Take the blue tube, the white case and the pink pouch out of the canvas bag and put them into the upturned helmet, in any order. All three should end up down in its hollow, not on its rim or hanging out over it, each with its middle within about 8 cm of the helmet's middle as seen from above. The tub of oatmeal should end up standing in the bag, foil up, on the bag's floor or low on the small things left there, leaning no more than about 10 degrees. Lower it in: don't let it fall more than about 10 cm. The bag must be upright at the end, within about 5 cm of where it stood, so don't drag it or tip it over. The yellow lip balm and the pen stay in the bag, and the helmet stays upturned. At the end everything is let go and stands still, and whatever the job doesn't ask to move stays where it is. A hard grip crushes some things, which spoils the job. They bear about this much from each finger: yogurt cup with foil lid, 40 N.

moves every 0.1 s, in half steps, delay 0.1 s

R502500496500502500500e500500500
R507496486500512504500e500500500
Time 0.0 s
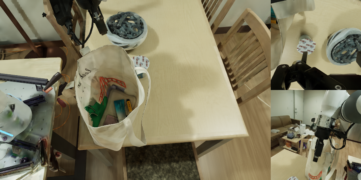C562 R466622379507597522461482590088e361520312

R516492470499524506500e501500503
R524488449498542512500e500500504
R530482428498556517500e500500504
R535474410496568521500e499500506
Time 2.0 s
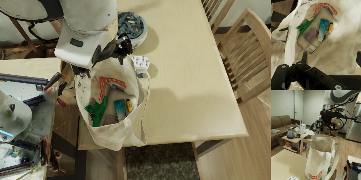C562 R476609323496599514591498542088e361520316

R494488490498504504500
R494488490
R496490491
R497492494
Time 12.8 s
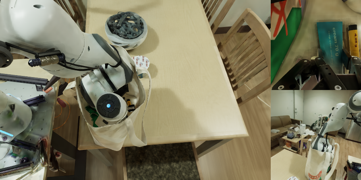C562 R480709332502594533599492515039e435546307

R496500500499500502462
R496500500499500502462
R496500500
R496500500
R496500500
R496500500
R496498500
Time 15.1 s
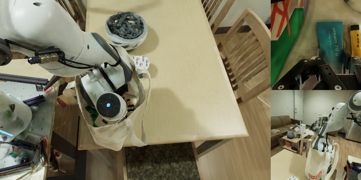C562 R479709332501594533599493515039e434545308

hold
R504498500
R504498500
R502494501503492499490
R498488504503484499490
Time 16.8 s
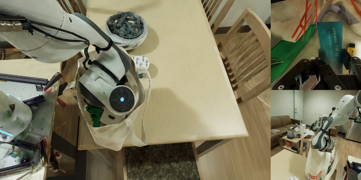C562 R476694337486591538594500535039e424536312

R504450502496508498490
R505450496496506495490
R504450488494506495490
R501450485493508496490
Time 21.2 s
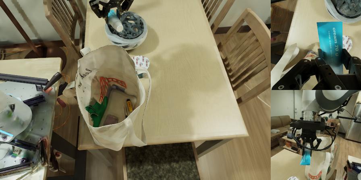C562 R477621385489597521593502537039e381519323

R533542602513500497490
R533546602511500497490
R533552610511500497490
R531544597511498497490
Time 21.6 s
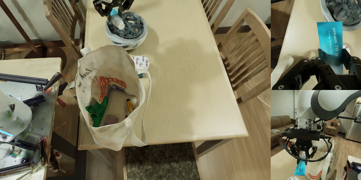C562 R477628395490597522593501537039e387520325

R531550597509498496490
R534552596509498496490
R533560602509498496490
R531550593508498497490
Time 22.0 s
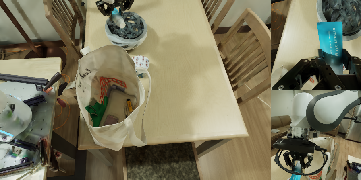C562 R477637406490597523593500538039e395523328

R530554594508500497490
R531558597508500497490
R533564602508500497490
R529554592508500497490
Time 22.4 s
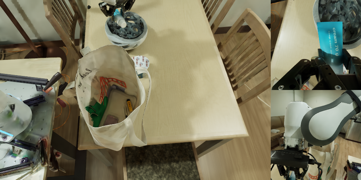C562 R478645414491597523592500538039e403526332

R528560593508500497490
R527564595508500497490
R527570600508500497490
R527560591510500498490
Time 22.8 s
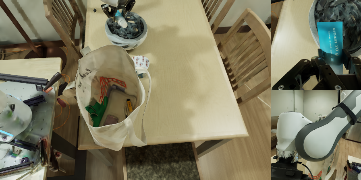C562 R478653423491597522592500539039e410530336

R528566589510500498490
R532572586508500497490
R533578589508502497490
R530568581507502499490
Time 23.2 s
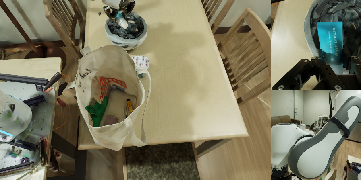C562 R478661429491597523592500539039e416535340

R530574581507502499490
R534580578508502497490
R536588579506502497490
R531578570506502497490
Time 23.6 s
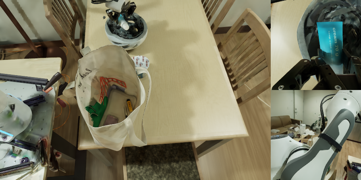C562 R479672436490597522592500539039e423543347

R529584567506502497490
R529588562508502497490
R529592558508502497490
R526574550506502497490
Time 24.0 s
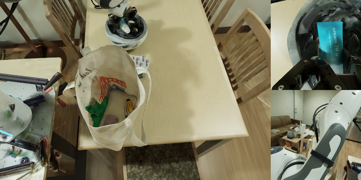C562 R480683441490597522592500539039e427550351

R522568541506502497490
R518560534506502497490
R514554530507502495490
R513550527507502495490
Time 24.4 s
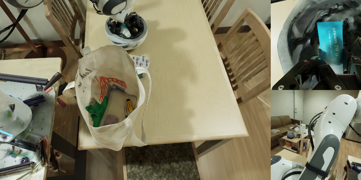C562 R480690442490597522592500539038e429555354

R513540527506502497490
R512534524506502497490
R511530522507502495490
R510528519507500495490
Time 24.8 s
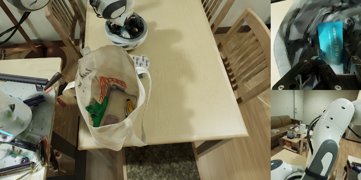C562 R480694442491597523592500539038e431557355

R508530515507500495490
R504530513505500496490
R502530510505500496490
R503526511505500496490
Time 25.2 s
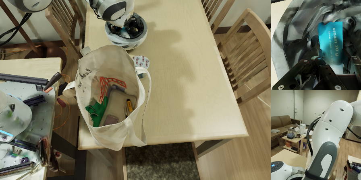C562 R480695442491597523592500539038e431558355

R504520513507500495490
R506516514507500495490
R506514514506500497490
R506514514506500497490
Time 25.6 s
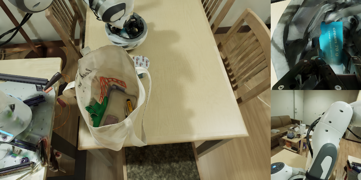C562 R479696441491597523592499539038e431559356

R506514514506500497490
R504514513
R502510510
R501506507
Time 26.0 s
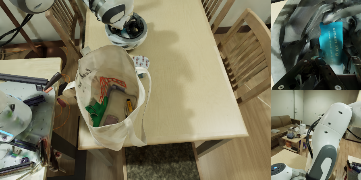C562 R480698442493597525592497538038e432560356

R502500505
R502496505
R502496505
R502496505
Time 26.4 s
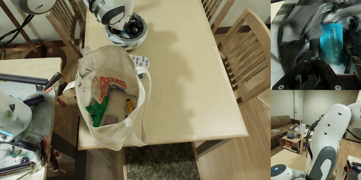C562 R480699443493597525592496539038e432560356

R502496505
R501498503
hold
hold
